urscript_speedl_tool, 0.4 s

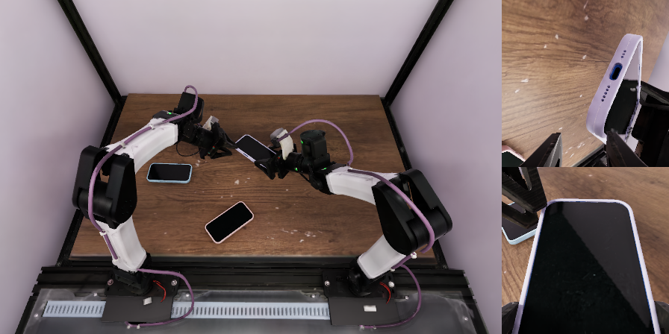R 49 713 503, -77 41 48, 58 17 80, 75. L -57 698 519, 75 65 12, 61 -75 27, 26. Camera 845, 0 84 54, 100 -1 0

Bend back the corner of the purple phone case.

speedl(in_tool([0.002, 0.003, -0.002, -0.01, 0.00, -0.01]), a=5) # right
rq_move(88) # right
speedl(in_tool([0.004, -0.001, -0.002, 0.00, 0.01, -0.01]), a=5) # left
rq_move(181) # left
